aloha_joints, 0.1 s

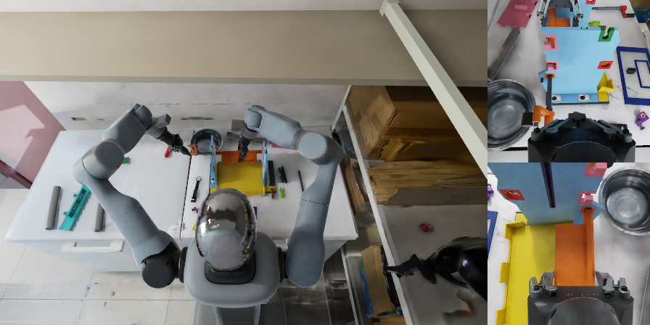R joints 60 77 -104 70 70 -24 -55, 578 -6 132, 3 26 -96, 100 4 4, 69. L joints 108 58 -46 -67 -85 -10 74, 545 231 184, -5 -54 -84, -100 2 4, 0. Camera -174 -43 1177, 56 1 -83, 1 -100 -1
[1.887, 1.010, -0.802, -1.169, -1.489, -0.176, 1.295, 0.00, 1.040, 1.338, -1.819, 1.214, 1.230, -0.427, -0.967, 0.67]

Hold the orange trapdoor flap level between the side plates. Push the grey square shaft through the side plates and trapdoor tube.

[1.940, 0.971, -0.794, -1.096, -1.486, -0.227, 1.306, 0.00, 1.049, 1.328, -1.817, 1.247, 1.230, -0.435, -0.932, 0.27]
